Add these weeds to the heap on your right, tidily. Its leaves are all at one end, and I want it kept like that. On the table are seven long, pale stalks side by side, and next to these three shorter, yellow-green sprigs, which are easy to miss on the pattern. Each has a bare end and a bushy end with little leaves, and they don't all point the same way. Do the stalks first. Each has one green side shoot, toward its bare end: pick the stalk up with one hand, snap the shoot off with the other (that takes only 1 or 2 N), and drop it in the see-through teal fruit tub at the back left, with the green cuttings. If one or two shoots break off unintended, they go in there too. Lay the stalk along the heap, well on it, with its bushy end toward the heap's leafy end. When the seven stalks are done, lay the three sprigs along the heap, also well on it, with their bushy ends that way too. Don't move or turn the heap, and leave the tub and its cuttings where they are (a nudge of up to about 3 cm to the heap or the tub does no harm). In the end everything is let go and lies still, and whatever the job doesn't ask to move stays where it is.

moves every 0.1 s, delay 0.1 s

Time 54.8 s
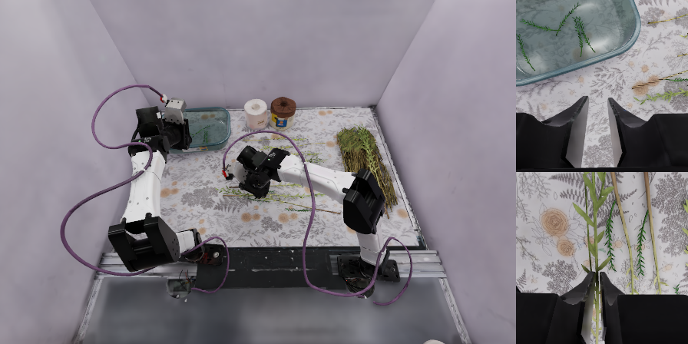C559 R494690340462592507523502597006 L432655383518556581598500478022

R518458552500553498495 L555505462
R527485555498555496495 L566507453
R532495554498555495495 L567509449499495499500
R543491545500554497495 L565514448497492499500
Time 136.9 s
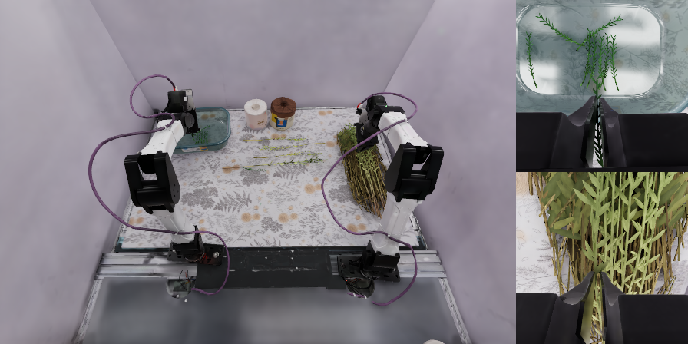C559 R603694396505593535600495499007 L425675416490567573599502512004

R489509514506498505494 L478530551503506499496
R490505512505499506494 L487541538504506499496
R490502511504499506494 L498538524505505499496
R490501510504499506494 L503532519507505499496
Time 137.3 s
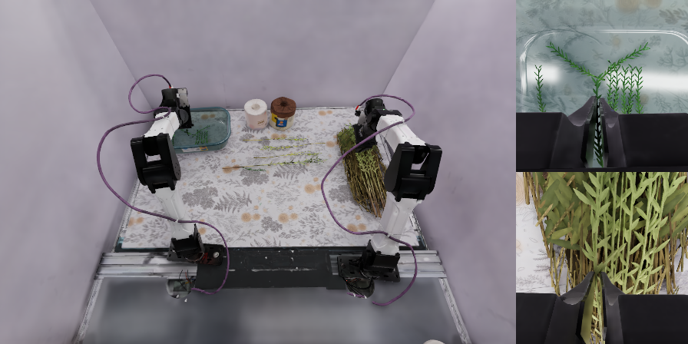C559 R603697397505593537600495500007 L415688428492570571600502510004

R489501509504499506494 L504525515507504499496
R489501509504499506494 L504520515507503499496
R490501507503499505494 L503508514507502499496
R493502504501500504494 L503500513507502499496
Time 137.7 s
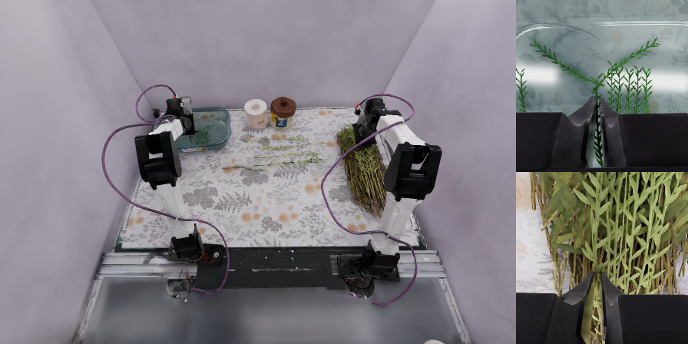C559 R602697399503592540600497501007 L416699430493569572600502508004

R496502502 L503494512506502499496
R498502500 L503493511506502499496
L504494509505502499496
R500497500 L504495508504502499496
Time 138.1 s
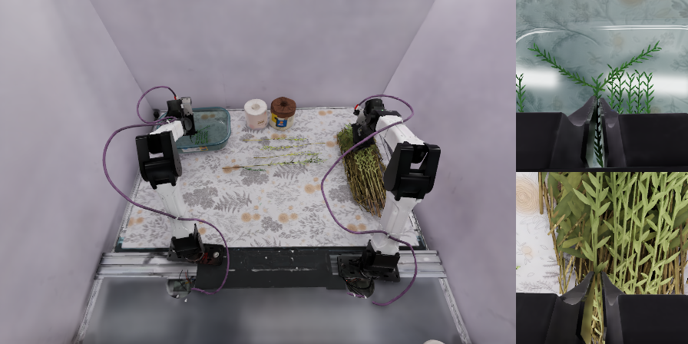C559 R600698400500592540600500501007 L415699431493567573600502508004

R501497500 L504497506503502499496
R501497500 L503498504
R501497500 L502500503
R501497500 L501501501
